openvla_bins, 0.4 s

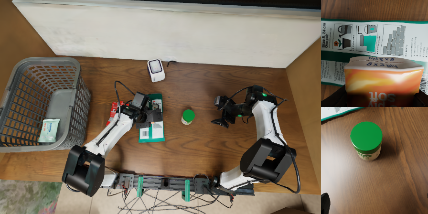R 272 30 804, -63 13 77, 30 -87 39, 97. L -66 63 845, 27 17 95, 10 97 -20, 46. Camera 908, 2 -40 -92

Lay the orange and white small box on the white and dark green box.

128 128 128 128 128 128 253 133 137 150 127 129 131 108
